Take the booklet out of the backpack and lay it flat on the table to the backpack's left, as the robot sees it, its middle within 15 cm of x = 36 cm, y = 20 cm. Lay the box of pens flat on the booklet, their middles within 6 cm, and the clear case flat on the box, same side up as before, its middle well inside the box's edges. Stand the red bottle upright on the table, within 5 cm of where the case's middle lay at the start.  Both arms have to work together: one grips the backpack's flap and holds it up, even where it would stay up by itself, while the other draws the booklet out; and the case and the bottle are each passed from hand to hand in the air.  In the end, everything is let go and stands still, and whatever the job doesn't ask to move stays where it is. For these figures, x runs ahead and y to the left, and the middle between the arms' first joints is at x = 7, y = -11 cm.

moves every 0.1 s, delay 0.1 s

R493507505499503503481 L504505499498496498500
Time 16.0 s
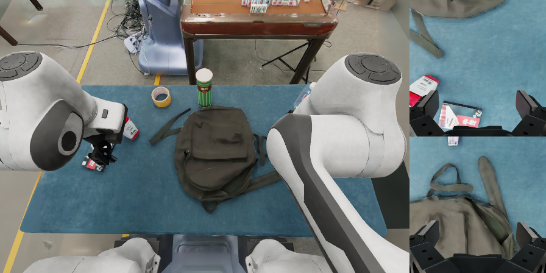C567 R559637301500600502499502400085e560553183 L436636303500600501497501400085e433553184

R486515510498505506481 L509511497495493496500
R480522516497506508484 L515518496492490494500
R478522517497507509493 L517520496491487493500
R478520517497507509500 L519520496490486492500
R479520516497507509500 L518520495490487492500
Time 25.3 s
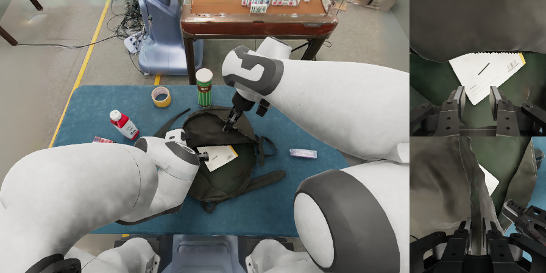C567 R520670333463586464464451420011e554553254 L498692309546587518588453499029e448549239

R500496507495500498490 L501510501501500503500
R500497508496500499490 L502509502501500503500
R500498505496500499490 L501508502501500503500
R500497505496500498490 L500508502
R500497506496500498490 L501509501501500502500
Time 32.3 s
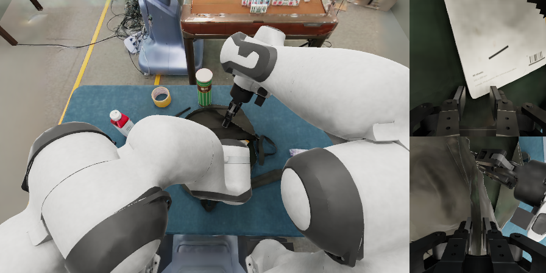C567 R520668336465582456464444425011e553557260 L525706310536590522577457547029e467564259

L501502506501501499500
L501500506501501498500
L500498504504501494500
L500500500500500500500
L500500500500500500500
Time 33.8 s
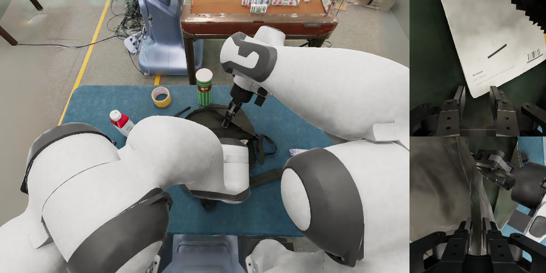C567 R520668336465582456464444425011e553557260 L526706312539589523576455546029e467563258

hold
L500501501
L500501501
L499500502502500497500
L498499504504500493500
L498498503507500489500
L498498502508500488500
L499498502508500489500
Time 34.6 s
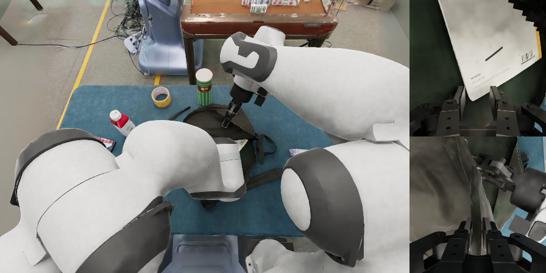C567 R520668336465582456464444425011e553557260 L526705314550582530569442543029e467561255

L499498502507500489500
L499497503506500490500
L499496502506500491500
L500495503506500492500
L501493504506500492500
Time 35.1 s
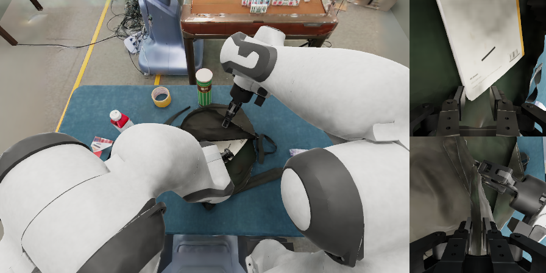C567 R520668336465582456464444425011e553557260 L526704315562569538559427536029e465560254

L502494504505500492500
L502494505504500493500
L503496505503500495500
L503498505502500497500
L503500502
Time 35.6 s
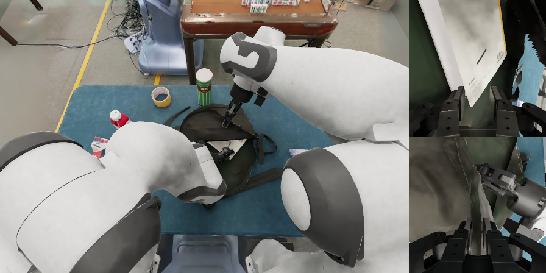C567 R520668336465582456464444425011e553557260 L527702317569559542551419531029e465560254

Le505501497
hold
hold
hold
hold
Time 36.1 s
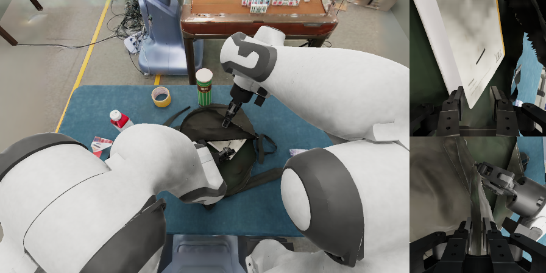C567 R520668336465582456464444425011e553557260 L527702318569559542550419531029e466560254

hold
hold
hold
L498501500498498497471
L496503500497496493471
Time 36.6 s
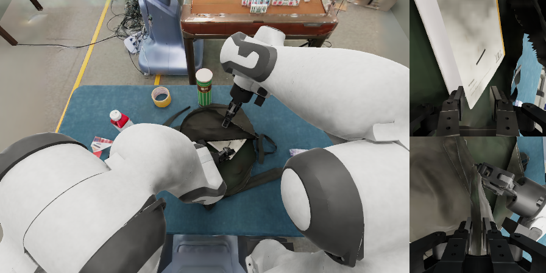C567 R520668336465582456464444425011e553557260 L527702318569558542549419532026e466560255

L494505501497494490474
L494507501497493489483
L490501495499499489489
L485496489501504489490
L480489483503509488491
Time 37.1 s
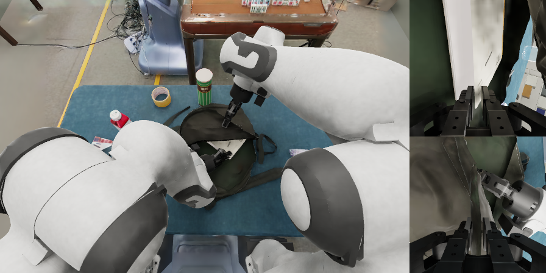C567 R519668336465582456464444425011e553557260 L524702316578545543531412536009e464562258

L479485481505510488491
L479484480505511489492
L479484480505511489493
L480485481499512489494
L480485481495514489494
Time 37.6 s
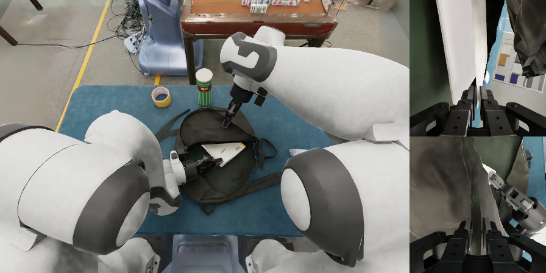C567 R520668336465582455464444425011e553557260 L514694306592524530517405527005e456562263

L481486480492515490495
L482485478491515490496
L484485485489513490496
L484484494487511491497
L486483499486509492497
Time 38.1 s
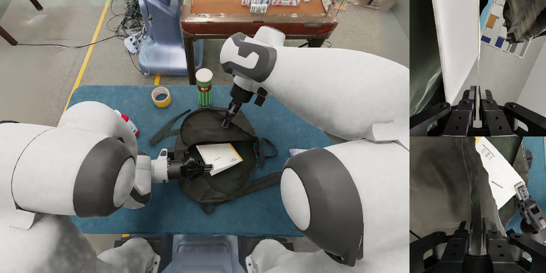C567 R520668336465583456464445425011e553557260 L504685299599509505507409541004e449563268

L489483499485508492497
L490484499484508492497
L489484501484508493497
L488484501484508493497
L488483500484508493496
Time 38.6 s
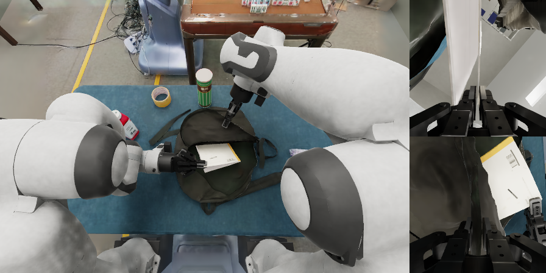C567 R520668336465582455464444425011e553557260 L499675300599494491501423564004e445565272

L491486501483505494496
L494487505482503496497
L497487505482501497497
L497488506482501497496e491498499
L497488507481500498496e490496497
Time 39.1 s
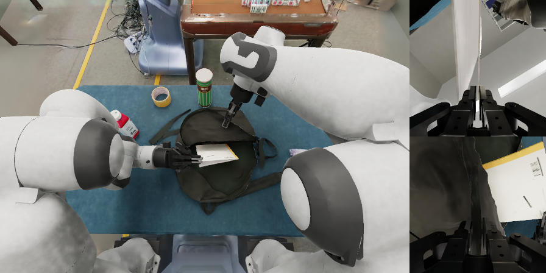C567 R520668336465582455464444425011e553557260 L496667302598481490499447585004e442566274

L497488506481500498496
L498489508481500499496
L498491509481499499496
L497492513481499500497
L496493512481499500497
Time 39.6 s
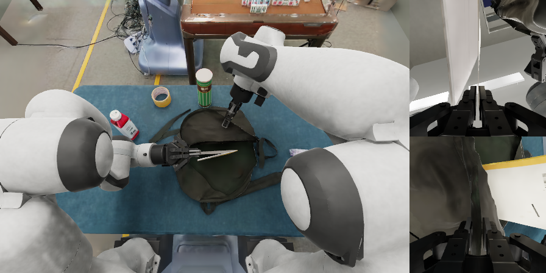C567 R520668336465582456464444425011e553557260 L494661307597476499497480598004e439563270

L496487512482497500497
L495480511483495500497
L493469507485493500497
L491465505487492500497
L495479502493495500497
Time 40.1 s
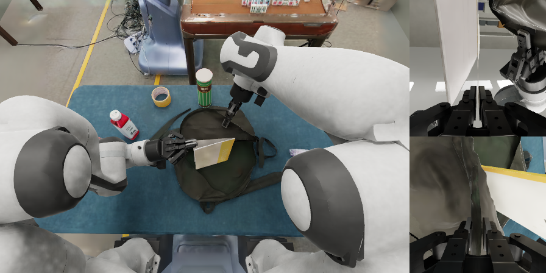C567 R519667336465582456464444425011e553557260 L491650312596477514488510599004e436557261

L499494500
L501504501
L501502501
hold
hold
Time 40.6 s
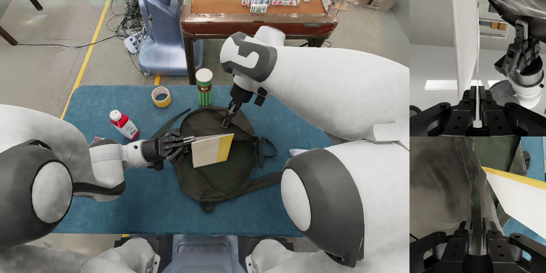C567 R520668336465582456464444425011e553557260 L491648312596478515487511599004e434554256

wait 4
L488501503
L476501506
L465502507
L464502507
L467503507500500499497
L466502507
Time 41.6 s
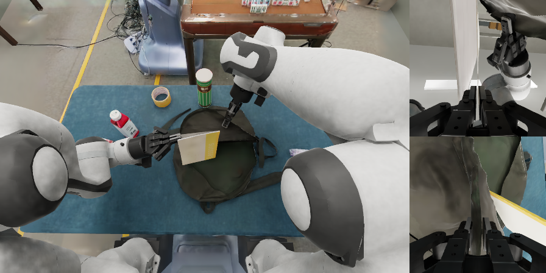C567 R520668336465582456464444425011e553557260 L476649316596478516486511598004e430556259

L465502507
L465502507499500500497
L465502507
L466502506
L466502507
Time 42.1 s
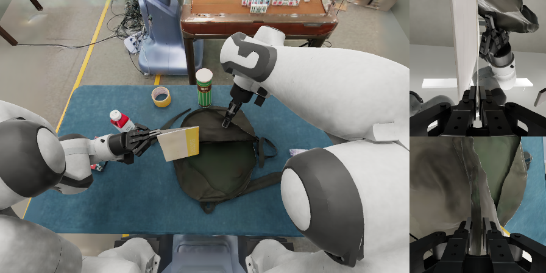C567 R520668336465582456464444425011e553557260 L458650320596478518485511598004e425559265

L466503508500500499497
L465503508
L464503508
L465502507500500500497
L466502507e483511508
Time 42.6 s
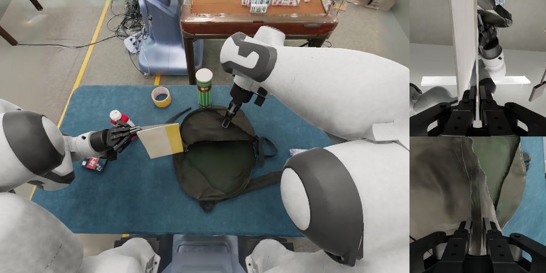C567 R520668336465582456464444425011e553557260 L441651325596478518484511598004e419565270

L465502506e482512507
L465502506500500500497
L466504506
L468506505501500500497
L477516496505500500497
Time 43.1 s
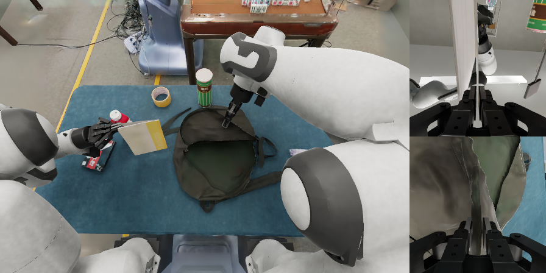C567 R520668336465582456464444425011e553557260 L424652328596478520482511598004e412571274

L486525487509500500497
L500527478512501501497
L503523477513501502497
L504511472516501503497
L505507468518500504497
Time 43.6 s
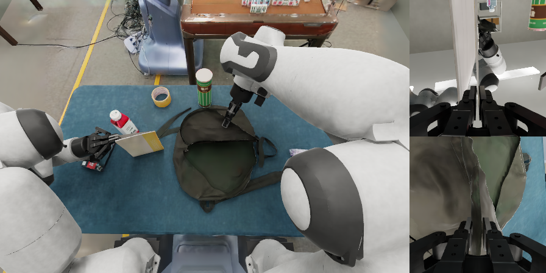C567 R520668336465582456464444425011e553557260 L421662319596477514483487598004e407578279

L507510467518500504497
L508511469517500505497
L507514470518501505497
L507516470518501506497
L506520472518501506497
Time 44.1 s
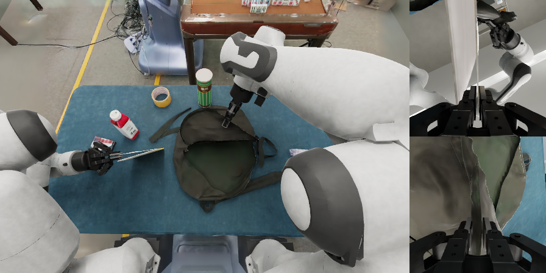C567 R520668336465582456464444425011e553556259 L424665302598479505485454588004e406576277

L506522475518501506497
R501504494504501500490 L505523477518501506497
R503508489509501501490 L504524478517501507497e494500497
R504514481515501503490 L504523479517502508497e496497495
R505517478517500504490 L504521481516502509497
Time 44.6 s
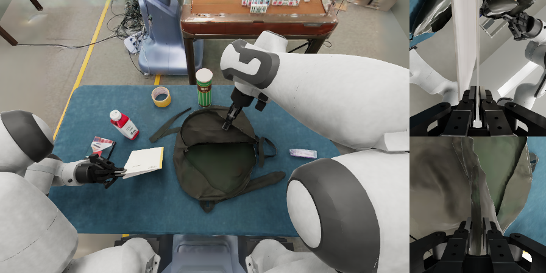C567 R520670333464586465464453419011e554553253 L427675290599489497493427568004e405575276

R504520478518500504490 L505519483516503509497
R503520480518501504490 L507519483516503509497
R502519483516501504490 L507520484516503510497
R502518485515500504490 L507521485515502510497
R501510494508500502490 L506521486515502510497
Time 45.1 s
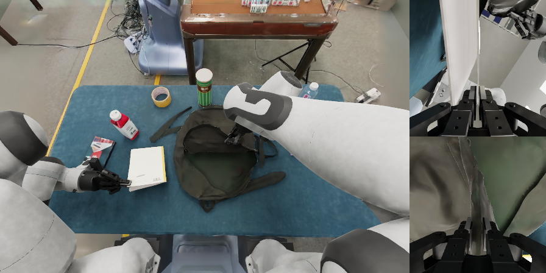C567 R522680323458591492467477408011e556548239 L430685282599507492510410542004e407571273

R499502499503501501490 L505521486515501509497
R498497503 L503513491509501506497
R499498502 L503511494507500505497
L502513496508501505497
L504514494508500505497
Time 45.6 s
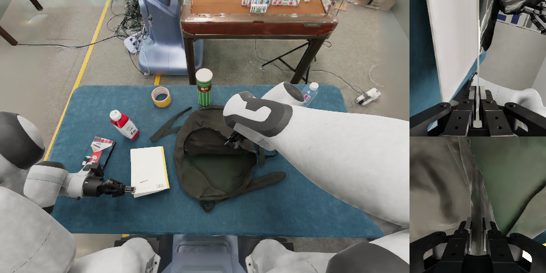C567 R522681322458591495467479408011e556547237 L431693278598520493522405523004e409568270

L503510495506500504497
L502508496505500504497
L502507497504500503497
L502508497504500503497
L502508497505500503497
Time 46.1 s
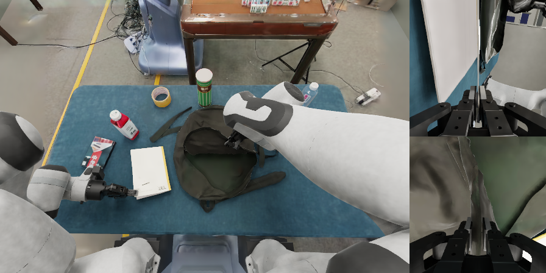C567 R522681322458590495466479408011e556547237 L432697276596527495527405513004e409567269

L502508497505500503497
L502506497503500502497
L501502498
L501501500
hold
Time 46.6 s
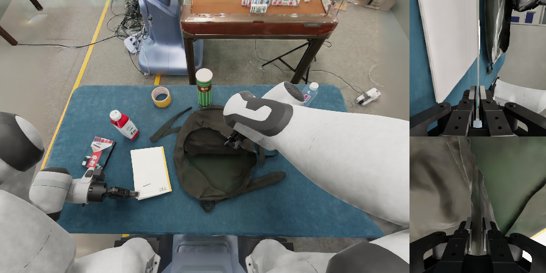C567 R522681322458590495467479408011e556547237 L432699276595530496530405508004e409567269

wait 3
R500500500500500500540 L500500499500500500540
R500500500500500500540 L500500499500500500540
R500501500500500500540 L488502500500500500540
R500501500500500500539 L475504501500500500536
R500502494502496501531 L466501506503504501528
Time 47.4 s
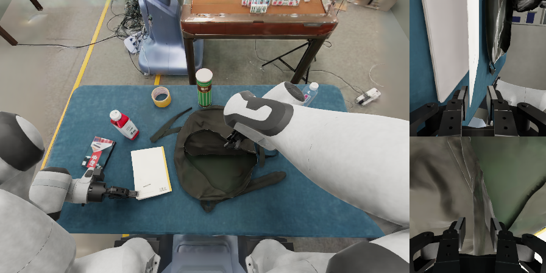C567 R522681322458590495467479408037e556547236 L428700276595531496531405509031e409568270

R501502489505492502523 L467497510507508502519
R502503480508488503514 L472492516510512505511
R503503476511486504506 L474490518511513506500
R501504476511486504500 L474488518511514506500
R501505478511486503500 L474489517511514506500
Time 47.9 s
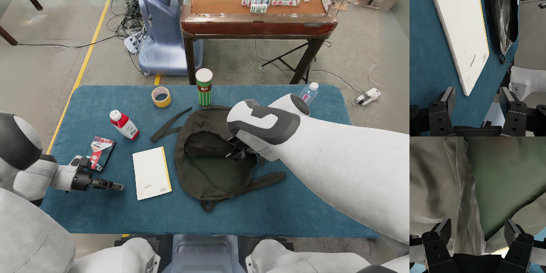C567 R523683314453588498489492401060e557546232 L413697284590541484538409485050e408567269

R499507481511485502500 L474490517511514506500
R499508483512486502500 L475490517512514506500
R499509483512486502500 L474490518512514507500
R499510483512486502500 L474490517511514507500
R500516480510489503500 L475492516511514507500
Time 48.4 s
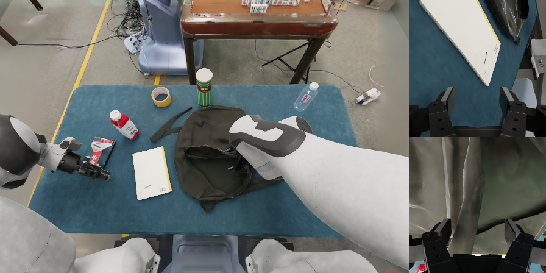C567 R522687305450587503517513402060e557545228 L400692294578556473541421455050e411565267

R501523478508492503500 L475493516511514506500
R506518475505495501500 L476496516511514506500
R508507476503498500500 L476497515511514506500
R501483488 L480499513510513506500
R494469498 L484499510508511505500
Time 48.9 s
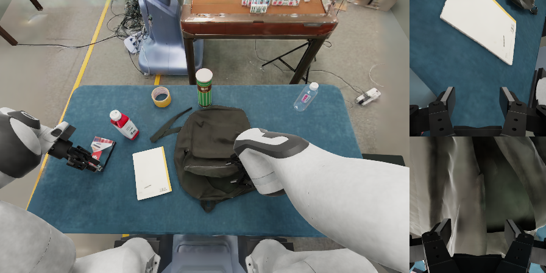C567 R524692294448585506524521405060e558545225 L389691304563570468535437431050e413563266

R491464505 L486500508507509504500
R482479502498502498500 L484502509509511505500
R475493501497504496500 L481503511511513506500
R465502504498504495500 L481504512512514507500
R464504507499505496500 L482506511511514507500
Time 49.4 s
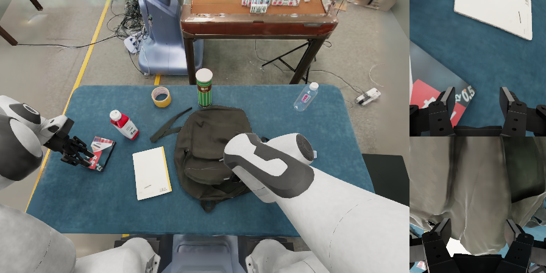C567 R513682297451587506521519404060e559545215 L381692310549582470524454414050e414562265

R467506505498505497500 L482507510511514507500
R468506505498505497500 L482507511511514507500
R466503506499505497500 L482506512512514507500
R466504506499505496500 L482506511512514506500
R466505505498505496500 L483506510511514506500
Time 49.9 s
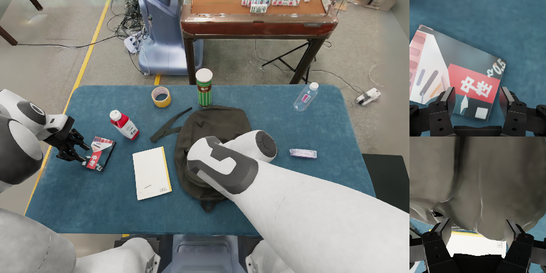C567 R495684300456589508513515402060e551546225 L372696318532592479504476403050e415561264

R467505506498505497500 L481507511511514507500
R467504506498504497500 L481507511512513507500
R467504506499504496500 L482507511512514506500
R466504506499505496500 L484506510511513506500
R467505506499505496500 L485505510510511505500
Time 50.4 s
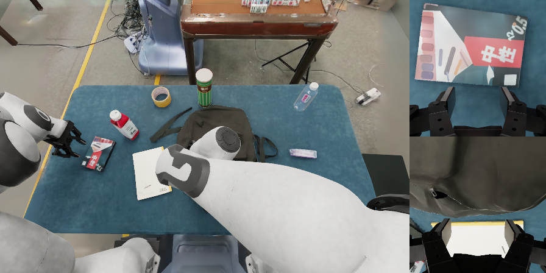C567 R477686303461592508506511401060e543548234 L362699324516598493481496402050e415561264

R467505506498505496500 L493503505505506503500
R466504507498505497500 L497502500
R466504506498504497500 L499500499
R467504506499504497500
R467504506499505496500 L498500499
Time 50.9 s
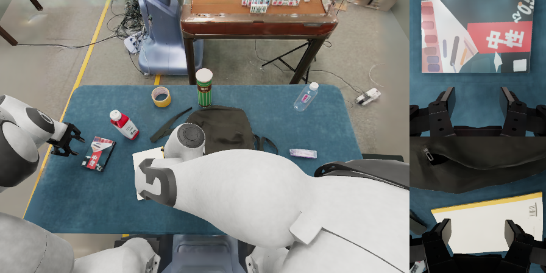C567 R460688306467594507498507400060e535552242 L361700326513599497476500403050e414561263

R466504505499505496500 L498500499
R466504505498505496500 L498500499
R466504507498505497500
R466503507498504497500
R466504506499504497500
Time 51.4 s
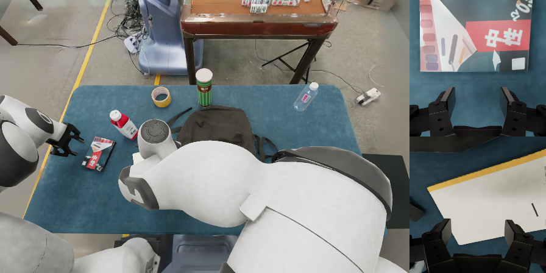C567 R443690309473596506490504401060e525558247 L360700326513599496476500403050e414561264

R466504506499505496500
R465504506499505496500
R465503506498504496500
R466503506498504497500
R467504507499504497500
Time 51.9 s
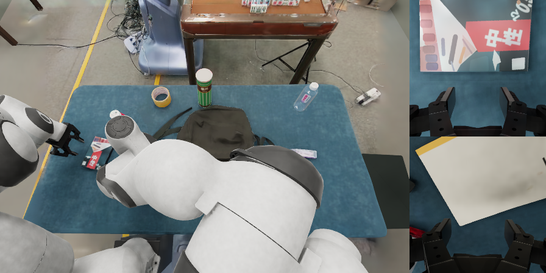C567 R425692311479598505482501402060e514567249 L360700326513599496476500403050e414561264

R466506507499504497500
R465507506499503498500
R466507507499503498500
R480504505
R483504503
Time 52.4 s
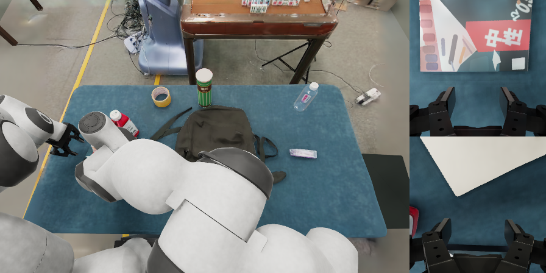C567 R409696314482598504477500403060e504577252 L360700326513599496476500403050e414561264

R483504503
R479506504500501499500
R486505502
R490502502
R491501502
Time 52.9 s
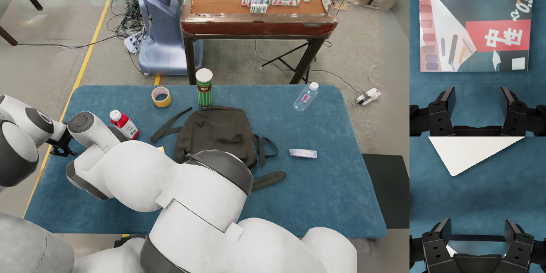C567 R403698316483598504476500403060e499584254 L360700326513599496476500403050e414561264

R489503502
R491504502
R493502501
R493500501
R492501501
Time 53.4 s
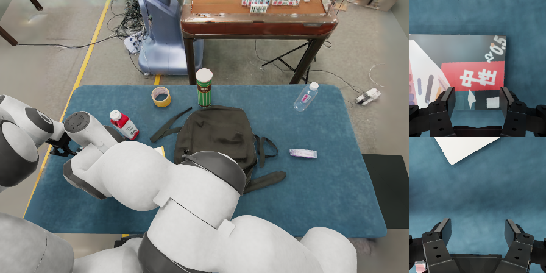C567 R399699317483598504476500403060e497587254 L360700326513599496476500403050e414561264

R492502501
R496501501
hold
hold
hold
